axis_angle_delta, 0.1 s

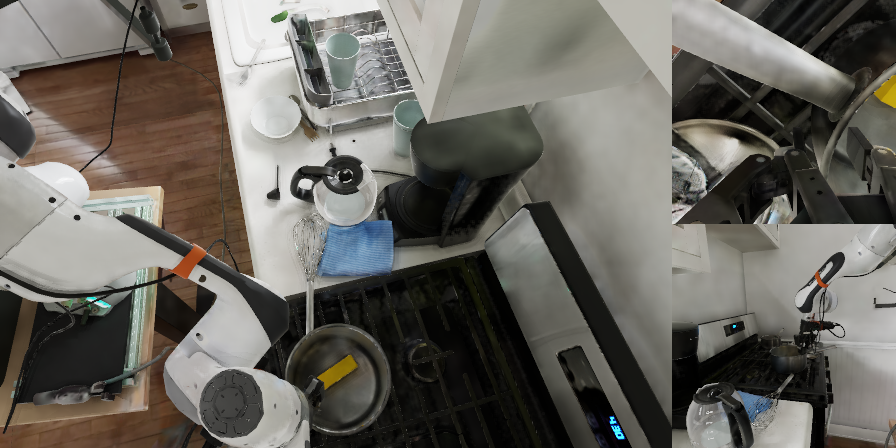R 488 -380 117, 19 -4 -98, 56 83 7, 36. Camera 536 -408 958, 4 44 -90, 99 -10 0

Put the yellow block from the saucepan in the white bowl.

position: 0.0 0.0 3.3; rotation: -0.60 0.80 -0.06 0.1; gripper: 3.6
